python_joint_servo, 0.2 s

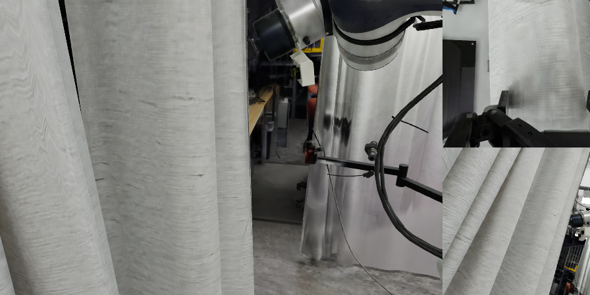R joints 19 -48 -30 -134 12 146 -38, 496 -113 657, 84 26 -48, -30 96 0, 86. Camera 216 446 718, 39 -87 -32, -91 -41 0
arm.servo_j([0.327, -0.841, -0.525, -2.338, 0.203, 2.553, -0.660])
arm.gripper.move(0.086)

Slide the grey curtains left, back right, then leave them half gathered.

arm.servo_j([0.271, -0.873, -0.342, -2.441, 0.204, 2.636, -0.515])
arm.gripper.move(0.074)
